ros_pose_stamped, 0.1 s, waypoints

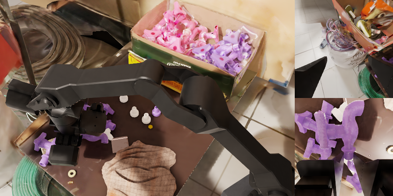R 372 7 39, 25 -6 -97, -80 55 -24, 15. L 352 308 297, 78 -1 -63, 0 -100 2, 86. Camera -49 43 655, 54 -32 -78, -51 -86 0
right_pose: {position: {x: 0.3720, y: 0.0068, z: 0.0392}, orientation: {x: -0.465, y: 0.876, z: -0.087, w: 0.094}}
right_gripper: {position: 0.0146}
left_pose: {position: {x: 0.3523, y: 0.3081, z: 0.2974}, orientation: {x: 0.902, y: 0.003, z: 0.431, w: 0.008}}
left_gripper: {position: 0.0859}

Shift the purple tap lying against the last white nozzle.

right_pose: {position: {x: 0.3719, y: 0.0066, z: 0.0397}, orientation: {x: -0.466, y: 0.875, z: -0.087, w: 0.094}}
right_gripper: {position: 0.0062}
left_pose: {position: {x: 0.3523, y: 0.3082, z: 0.2976}, orientation: {x: 0.902, y: 0.002, z: 0.432, w: 0.007}}
